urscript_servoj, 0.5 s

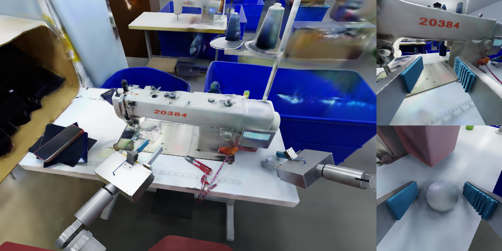R joints 122 -82 84 83 -142 72 -33, 475 -245 18, 59 49 -64, 64 -77 0, 73. L joints -56 -92 127 -127 48 12 -28, 397 183 114, 92 -38 -3, -38 -92 2, 50. Torso joints 0. Base. Head 9 46. Camera 56 10 586, 69 10 -72, 15 -99 0
servoj([2.1339, -1.4333, 1.4687, 1.4451, -2.4800, 1.2561, -0.5769]) # right
rq_move(3) # right
servoj([-0.9726, -1.6075, 2.2171, -2.2140, 0.8435, 0.2065, -0.4807]) # left
rq_move(82) # left
set_torso([0.000])
set_base([0.000, 0.000, 0.0000])
set_head([0.1512, 0.7980])

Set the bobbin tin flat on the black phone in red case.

servoj([2.1339, -1.4333, 1.4695, 1.4451, -2.4805, 1.2560, -0.5784]) # right
rq_move(136) # right
rq_move(83) # left
set_head([0.1490, 0.7967])
